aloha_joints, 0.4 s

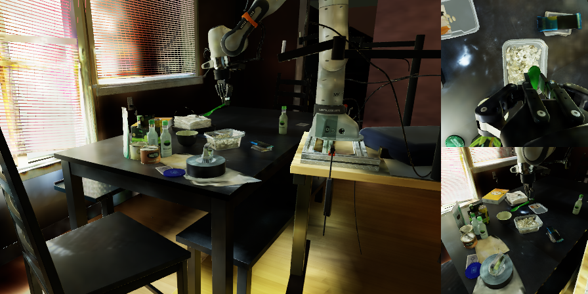R joints 2 5 -3 -135 -9 134 -41, 478 -33 226, -11 -11 -99, -73 68 1, 20. Camera 9 1421 427, 31 -91 -27, -95 -32 0
[0.027, 0.087, -0.056, -2.359, -0.155, 2.337, -0.712, 0.23]

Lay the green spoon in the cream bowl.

[0.144, 0.515, -0.035, -1.745, -0.232, 1.980, -0.545, 0.01]
